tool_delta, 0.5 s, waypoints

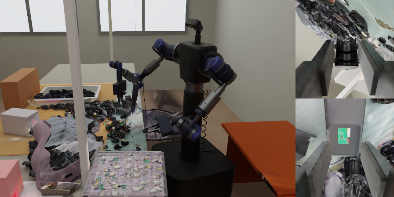R -232 778 2064, 0 100 -1, -46 -1 -89, 29. L -1 821 1614, -93 15 -34, 35 64 -69, 24. Camera 892, 0 34 94, 100 0 0

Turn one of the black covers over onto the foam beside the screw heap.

R500499502500501500501 L586453500534499579497
